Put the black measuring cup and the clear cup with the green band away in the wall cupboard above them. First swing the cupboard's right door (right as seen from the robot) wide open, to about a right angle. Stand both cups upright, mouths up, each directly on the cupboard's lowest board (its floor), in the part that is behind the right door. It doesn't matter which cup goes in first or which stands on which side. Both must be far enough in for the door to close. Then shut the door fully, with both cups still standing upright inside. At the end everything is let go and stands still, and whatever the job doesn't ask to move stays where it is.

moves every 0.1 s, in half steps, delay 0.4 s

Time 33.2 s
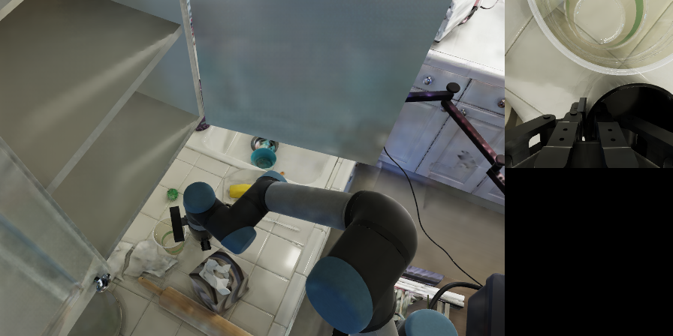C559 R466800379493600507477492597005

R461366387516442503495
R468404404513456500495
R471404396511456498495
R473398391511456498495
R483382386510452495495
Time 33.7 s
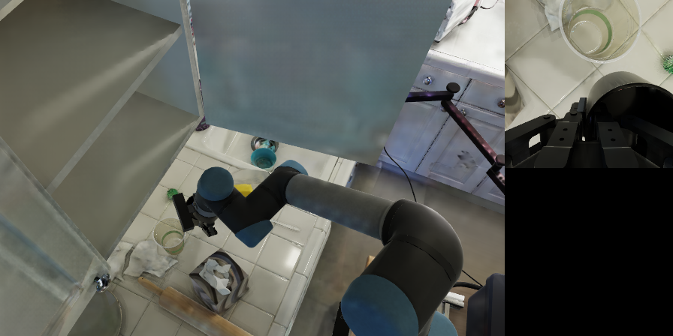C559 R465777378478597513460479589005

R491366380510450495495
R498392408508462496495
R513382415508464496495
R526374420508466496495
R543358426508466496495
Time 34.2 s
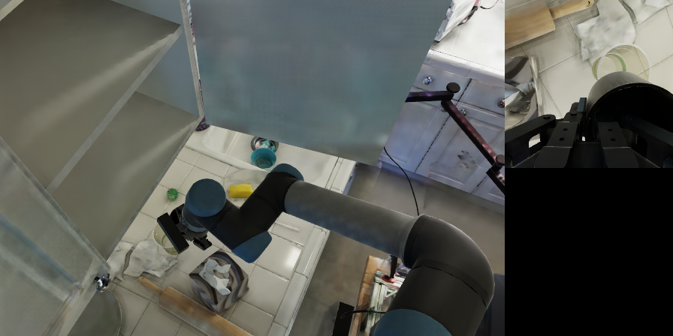C559 R461761361476596513439475575005

R557344429508466496495
R548376447507474498495
R558372455505476498495
R565368459505478498495
R566350464505478498495
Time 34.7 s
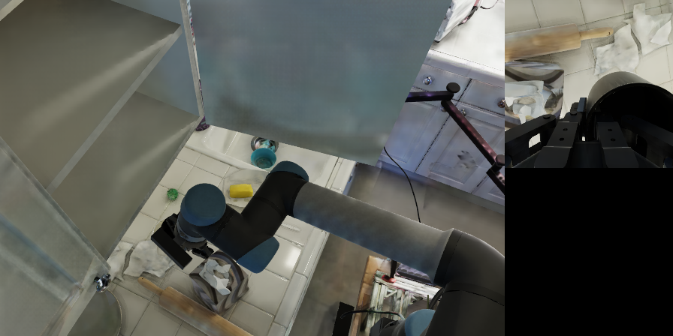C559 R463742348476596512425474561005

R565334466505478498495
R549368475503484497495
R532360482503484497495
R519352488503484497495
R494338494503484499495
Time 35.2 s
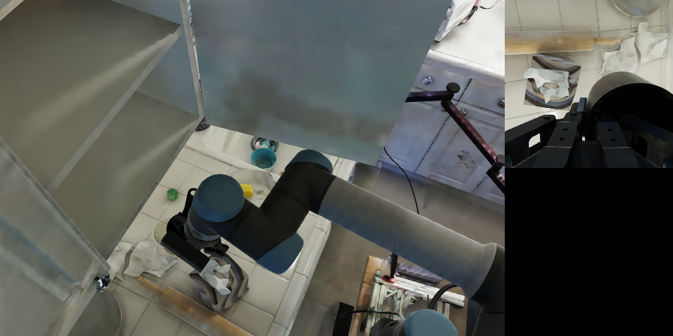C559 R471721341476596511418473550005

R475326500503484499495
R446326509503486499495
R425330514501488498495
R436374513501492498495
R435396515500494500495
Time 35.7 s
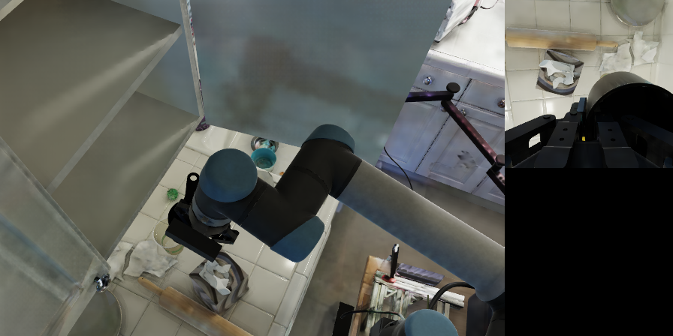C559 R476699338476596511413474542005

R435414515
R450440514
R465462509
R479480505
R489492502
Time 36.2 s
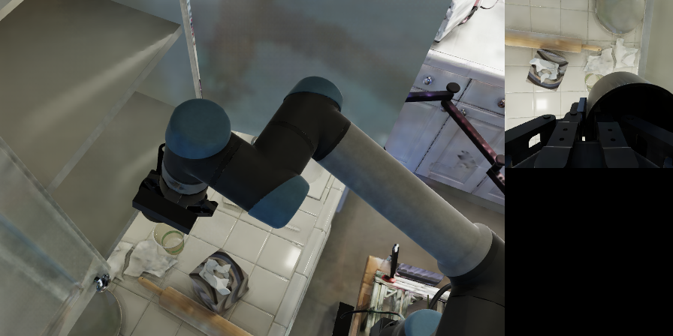C559 R467676340476596510411474537005

R493498502
R496502501
R497502501
hold
hold
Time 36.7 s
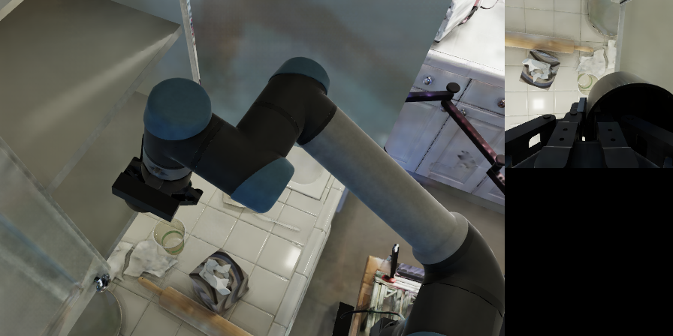C559 R462669341475596510411473536005

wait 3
R460526511500498500495
R384578527500494500495
R346606533500492500495
R364594526500492500495
R402568519
R444540510
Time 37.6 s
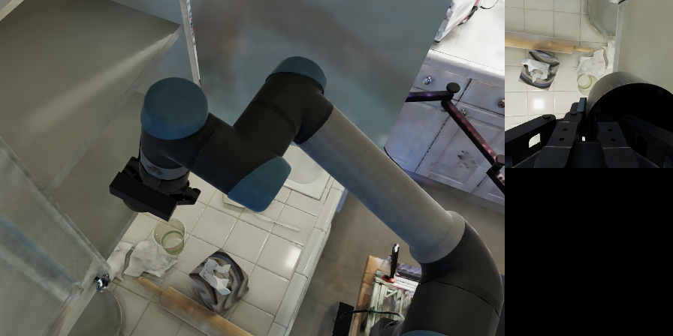C559 R460670341475596509411474536005

R471518505
R487508502
R494502500
hold
hold
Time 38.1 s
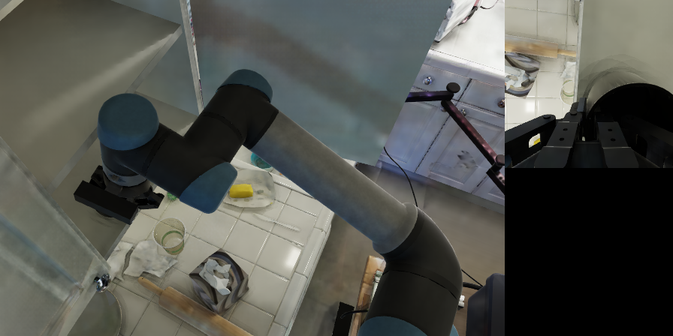C559 R443682345476597508409474533005

hold
hold
R502498501500500500531
R502498501500500500531
R502498501500500500531
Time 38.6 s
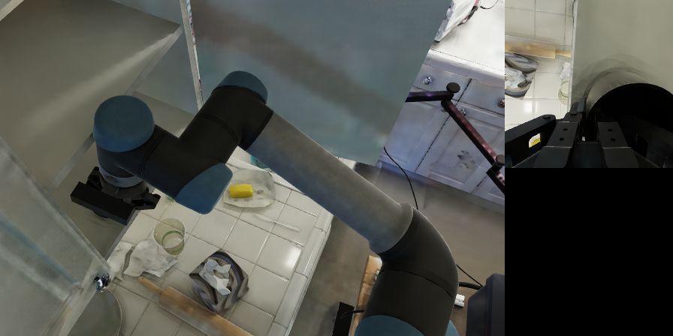C559 R442683345475597508409474533005

R502498501500500500531
R504488499502500505540
R504480499505500510540
R510456497510500525540
R514436496515502537540
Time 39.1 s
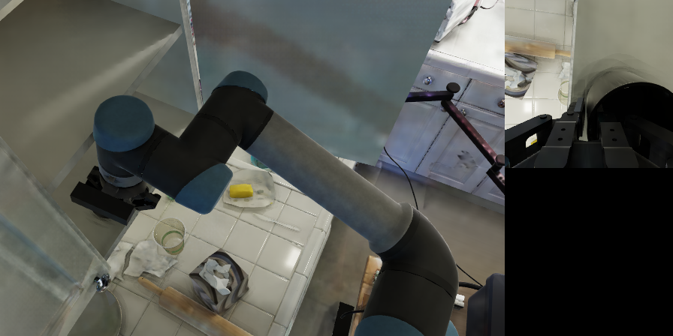C559 R442683345475596508409474533017

R517430495515502541540
R518428496515502541529
R513448498510500531515
R511466500508500520509
R506482500504500512506
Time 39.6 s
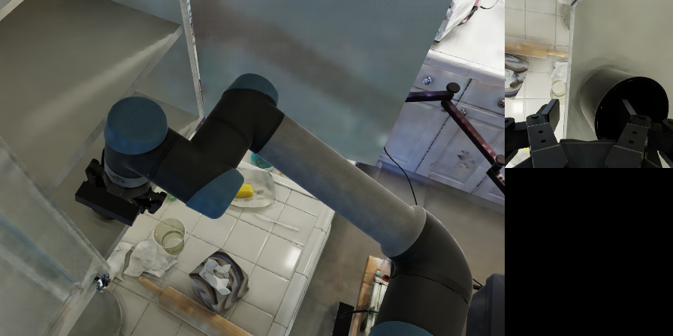C559 R442678345467594512412465532063

R504492501
R503498503
R503500503
R503502503
hold
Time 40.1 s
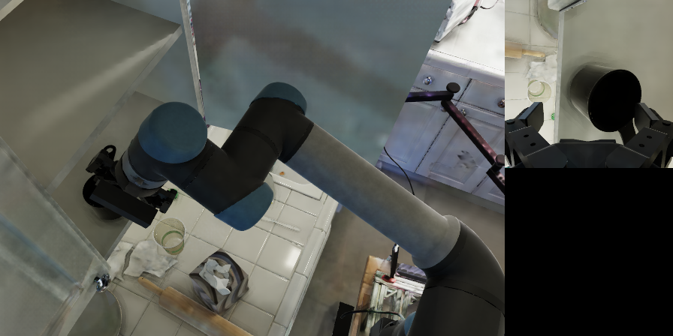C559 R444671344453587517418450529085

hold
hold
hold
hold
R500500500498502499500
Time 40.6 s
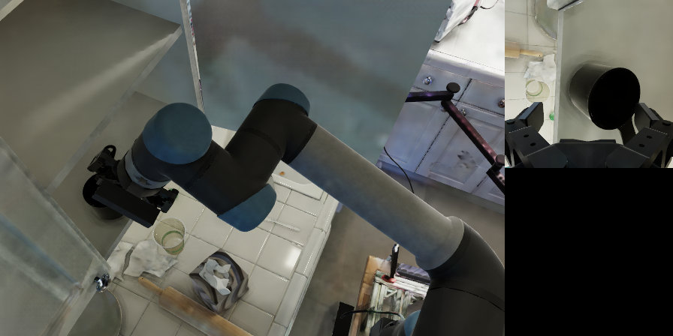C559 R444670344452586517419449529085

R499502502497506501500
R501504504494514504500
R504508508492524510500
R507510511488534515500
R512514515484544520500
R516518516481552525500
R519522517477560530500
R526526518473566535500
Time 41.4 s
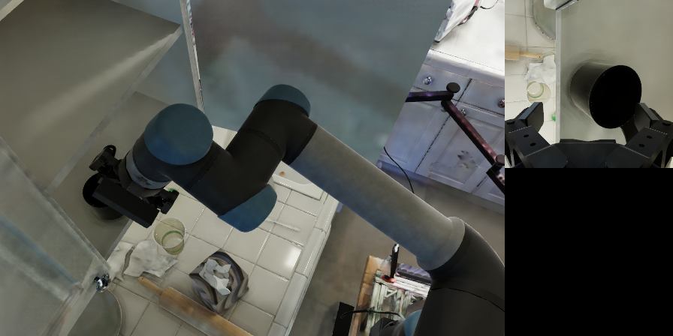C559 R444671344452586518420449533085

R530530517469570540500
R535532516466574543500
R540536514463576546500
R544538513460578547500
R549540511459576551500
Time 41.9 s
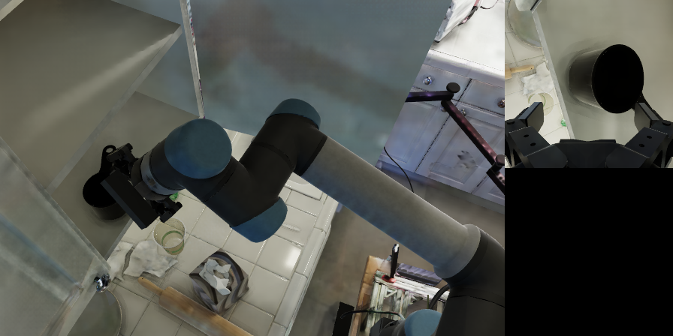C559 R447674347447582522438445556085

R552542508456576552500
R556544505456572552500
R558544504455570554500
R559544500458566553500
R560544498459560551500
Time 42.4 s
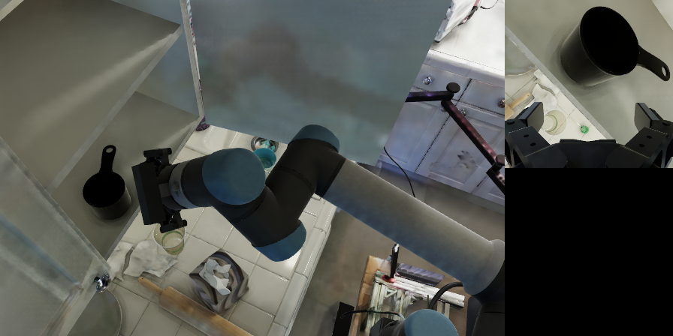C559 R452679349439574530479448583085

R556542497461554550500
R554540496463548544500
R549536494466542541500
R542530494473536535500
R535524496477528528500
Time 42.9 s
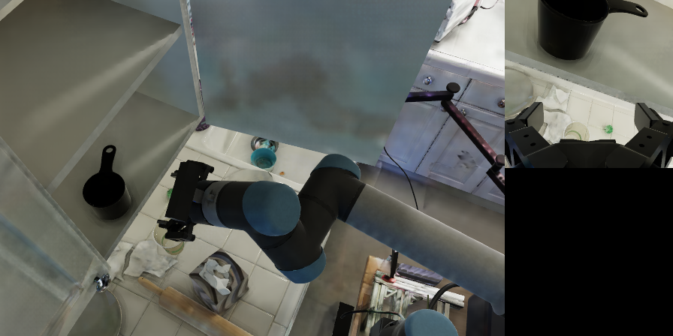C559 R461686349433563539527472592085

R527518497484520520500
R518512498489512513500
R509508499495508509500
R504504499496504505500
hold
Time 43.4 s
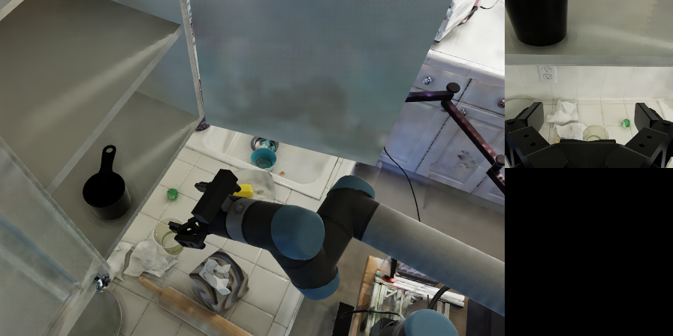C559 R468691348430556544549493587085

hold
hold
hold
hold
R494512506501498496500
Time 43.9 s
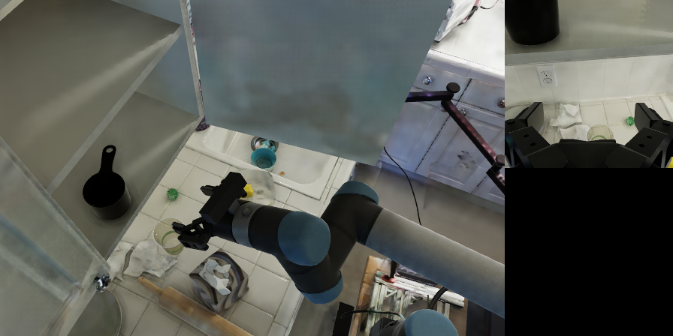C559 R470692348429554545553500585085

R475550523501490492500
R450606546501480485500
R428672572500468477500
R416734595499456472500
R433700580497462478500
R441736589497454478500
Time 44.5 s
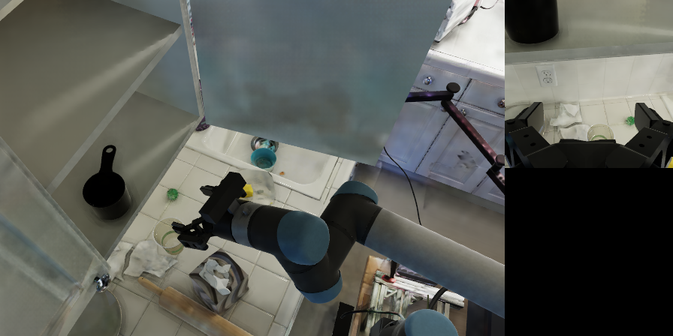C559 R469694349429554544553500585085

R455762592494450481500
R468714572496458486500
R480740574494454492500
R498748567493452495500
R503698552494462498500
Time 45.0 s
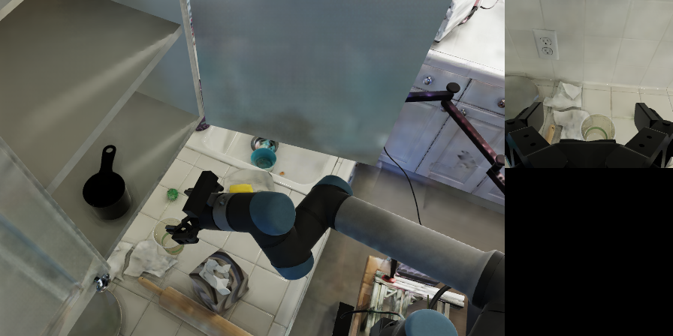C559 R458723361429563530535495594085

R514702545493460502500
R523688536494464506500
R528672529493466508500
R527638520495474509500
R519592513495482507500
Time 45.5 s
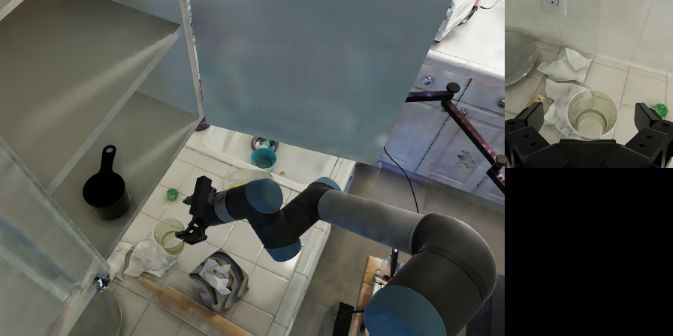C559 R455755371427567512514496599085

R513556507499490504500
R506530502499494502500
R504516501
R502510501
R500506500
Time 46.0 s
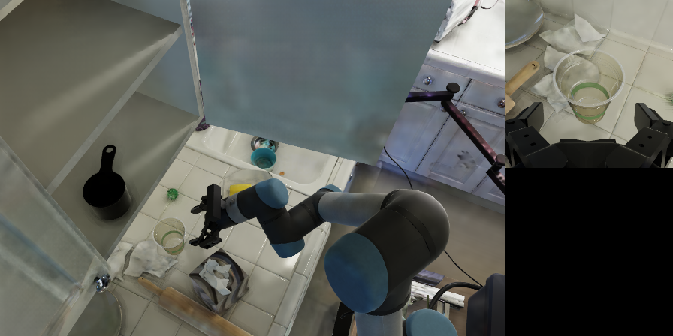C559 R459781376424565497496500600085

R500504500
hold
hold
hold
hold
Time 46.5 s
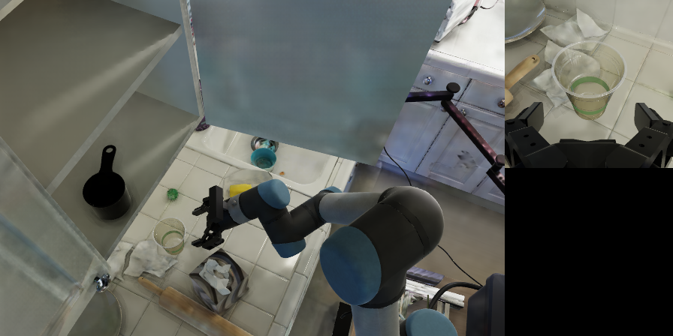C559 R459783376423564496495500600085

hold
R478516503
R434558502
R389600497
R376614490
R400592490
R432564489
R462534493
R480516495
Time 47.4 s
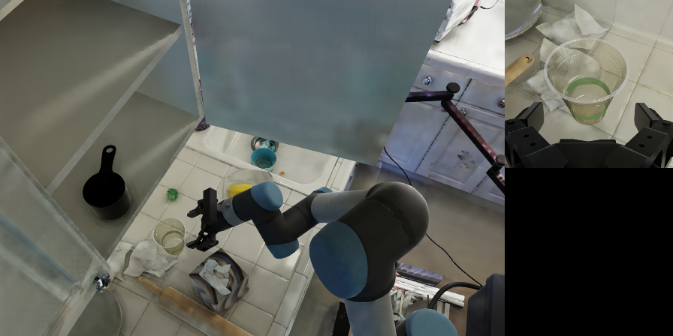C559 R453789377424565496495500600085

R489506496
R492502497
R496500499
hold
hold
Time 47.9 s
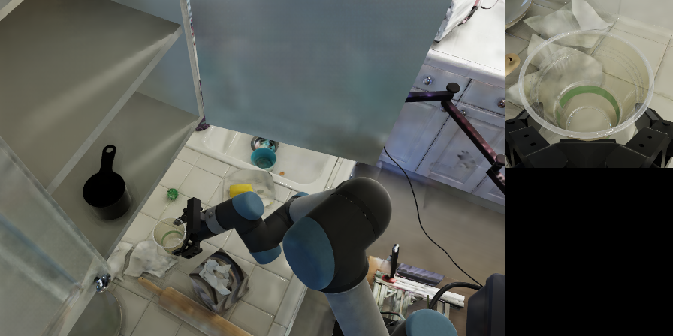C559 R444799376424565496495500600085

hold
hold
R500498500500500500460
R500498500500500500460
R500500500500500500460
hold
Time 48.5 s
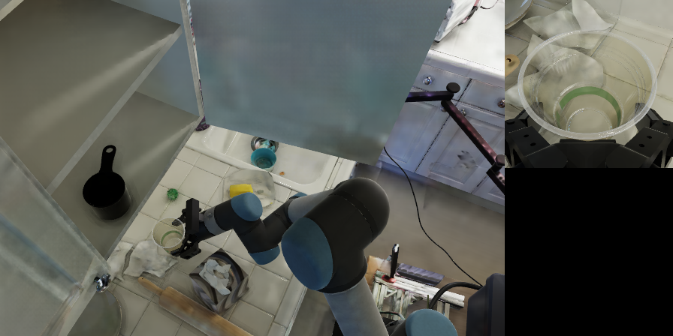C559 R443799375424564496494500600085

R500500500500500500460
R500500500500500500460
R500500500500500500460
R510476497500506500460
R517454495500512500490
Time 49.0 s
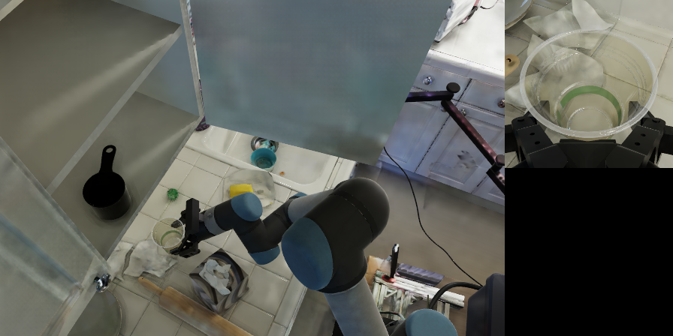C559 R443799375424564496494500600073

R536412489500524500490
R550378486500532500490
R562352480500538500490
R571336478500542500490
R558372480500532500490
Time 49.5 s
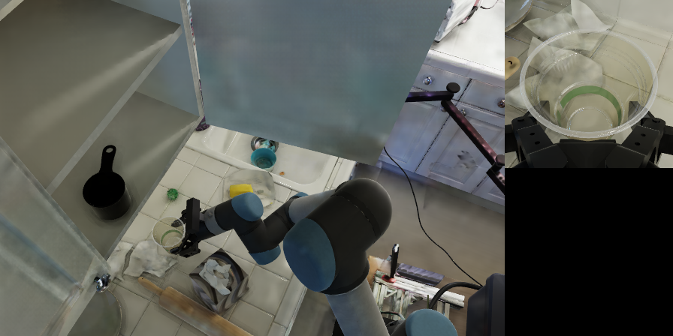C559 R443798375424564497496500600073

R562368480500534500490
R565364478500534500490
R571350478500538500490
R578338477500540500490
R562374481499532502490
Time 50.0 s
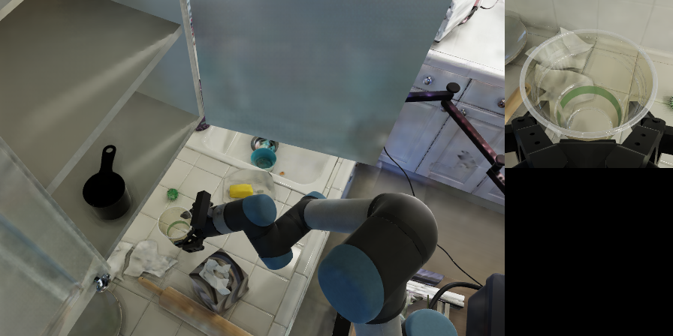C559 R452776373424564511515500599073

R562370481499532502490
R562364481499534502490
R564348482501536503490
R567334483501540503490
R551368486501530503490
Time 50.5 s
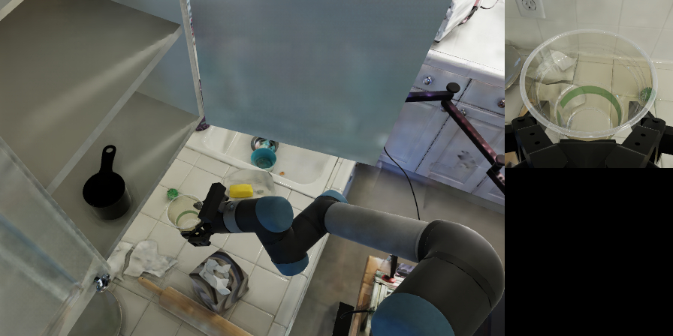C559 R462754370428564525533500594073

R548360489503532503490
R548354491503532503490
R547336493504536506490
R546322495506540506490
R535358496504532506490
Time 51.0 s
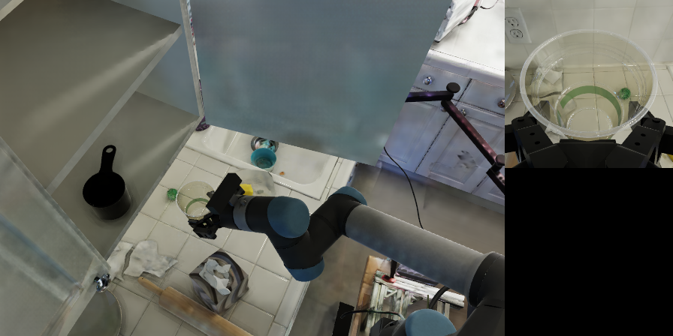C559 R471733368433563538549500587073

R530352500504532506490
R527346503506532506490
R516332510506534506490
R509316516506534506490
R504356512504526506490
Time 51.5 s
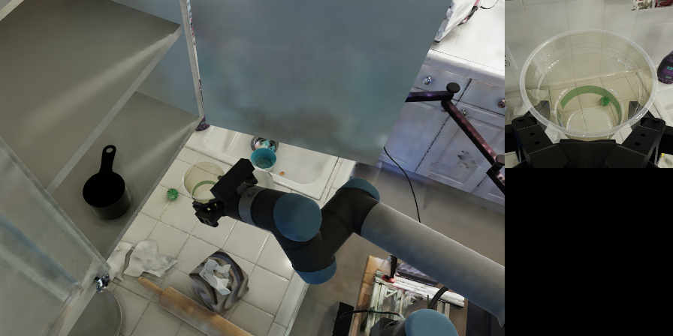C559 R477710367440561551564499577073

R486356523504524506490
R468358531502522505490
R452370540503516503490
R440382545501512503490
R452416534502508501490
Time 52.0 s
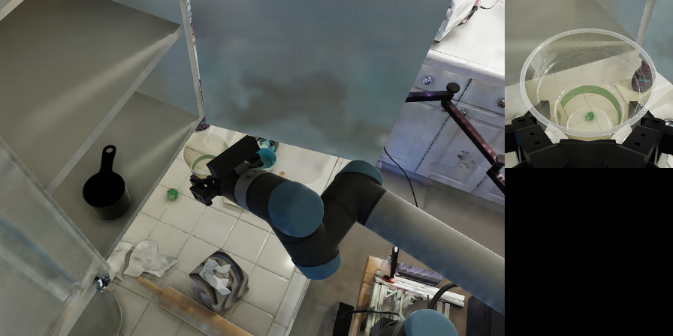C559 R479688369446558561575499566073

R464448523
R478472514
R489488507
R494496504
R497498503
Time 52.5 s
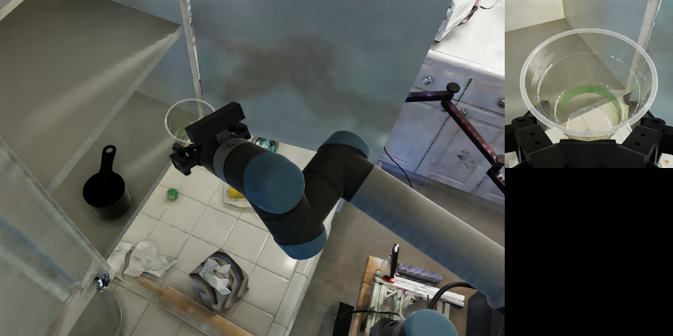C559 R473668374451556567581500559073

R497500501
hold
hold
hold
hold
